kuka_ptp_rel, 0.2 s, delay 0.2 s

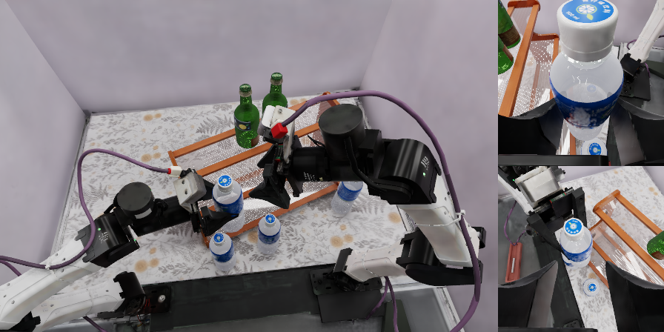R joints 59 70 115 -68 -11 -3, 109 -58 461, 30 87 -38, 94 -33 -1, 60. L joints -61 49 54 -9 14 1, 121 1 346, 26 -96 -9, -96 -26 0, 53. Camera -179 -27 953, 54 -3 -84, -9 -100 -2

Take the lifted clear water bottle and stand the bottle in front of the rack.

R: PTP_REL {A1 -0.05, A2 -0.06, A3 0.00, A4 0.06, A5 -0.11, A6 -0.09}
R: GRIP(59.8)
L: PTP_REL {A1 0.02, A2 0.02, A3 -0.04, A4 0.03, A5 0.07, A6 0.01}
L: GRIP(12.2)
